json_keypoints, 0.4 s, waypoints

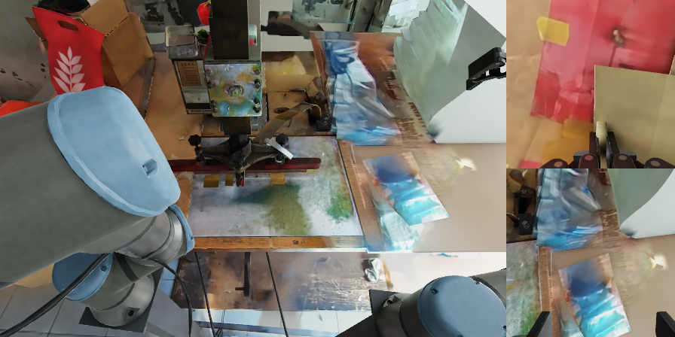R 374 -418 400, 45 -3 -89, -2 -100 2, 88. L 277 397 21, -1 0 -100, -53 85 1, 9. Camera -138 -6 739, 61 8 -79, 12 -99 -1
{"right": {"points": [320.3, -415.3, 507.3, 375.6, -364.6, 399.3, 373.0, -472.2, 401.2]}, "left": {"points": [277.2, 396.9, 141.0, 268.9, 409.5, 21.0, 284.1, 384.9, 20.9]}}

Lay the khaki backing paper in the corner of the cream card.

{"left": {"points": [297.2, 472.1, 142.9, 289.9, 479.7, 22.9, 302.7, 464.4, 22.8]}}
